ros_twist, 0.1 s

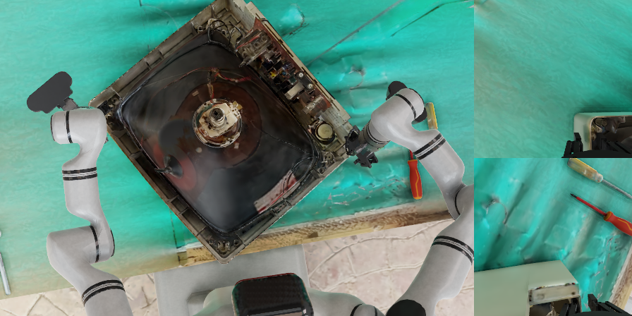R 307 -295 119, -17 0 -99, -87 -47 15, 19. L 486 278 107, 22 1 -98, 52 -85 11, 28. Camera 253 97 1449, 7 -9 -99, -15 -99 8

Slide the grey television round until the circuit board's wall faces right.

right_twist: {linear: {x: 0.000, y: 0.000, z: 0.000}, angular: {x: 0.00, y: 0.00, z: 0.00}}
right_gripper: {position: 0.017}
left_twist: {linear: {x: 0.000, y: -0.007, z: -0.026}, angular: {x: -0.02, y: 0.07, z: 0.04}}
left_gripper: {position: 0.023}
